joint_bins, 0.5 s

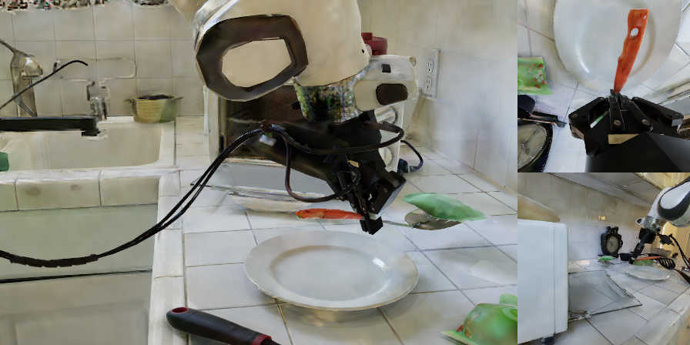R joints -28 5 16 -129 14 155 -31, 610 -111 62, 37 5 -93, -14 99 0, 6. Camera 172 -631 330, 45 85 -29, 88 -47 0

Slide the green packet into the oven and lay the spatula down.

129 99 135 111 143 113 113 0
